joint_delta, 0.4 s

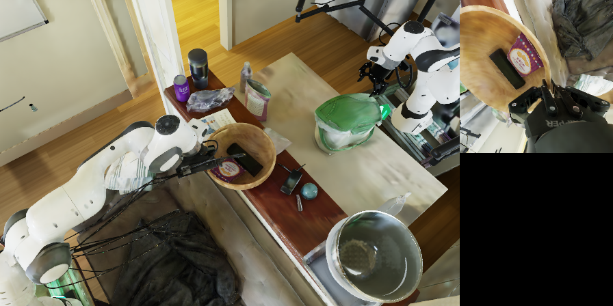R joints 10 24 -5 -74 1 116 -60, 756 83 448, 30 1 -95, -88 39 -27, 14. Camera 493 -443 1498, 30 41 -86, 81 -59 0

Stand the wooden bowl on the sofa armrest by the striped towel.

R504488496519495466503486
